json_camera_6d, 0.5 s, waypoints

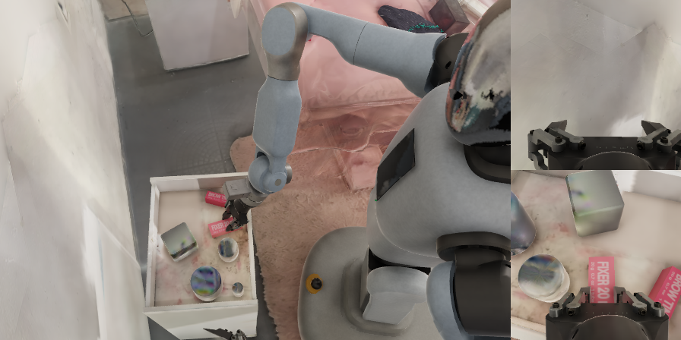R -91 169 1274, -41 54 73, -32 -84 44, 31. L -117 336 756, -88 -20 43, 40 -81 43, 103. Camera 1224, 0 -47 -88
{"right": {"position": [-0.091, 0.169, 1.274], "rotation": [-0.854, 0.053, -0.518, -0.320, -0.839, 0.440], "gripper": 0.031}, "left": {"position": [-0.117, 0.336, 0.756], "rotation": [-0.266, -0.545, -0.795, 0.397, -0.814, 0.425], "gripper": 0.103}}

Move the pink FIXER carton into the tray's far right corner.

{"right": {"position": [-0.111, 0.128, 1.219], "rotation": [-0.888, -0.046, -0.458, -0.192, -0.867, 0.459], "gripper": 0.020}, "left": {"position": [-0.117, 0.336, 0.756], "rotation": [-0.266, -0.545, -0.795, 0.397, -0.814, 0.425], "gripper": 0.103}}
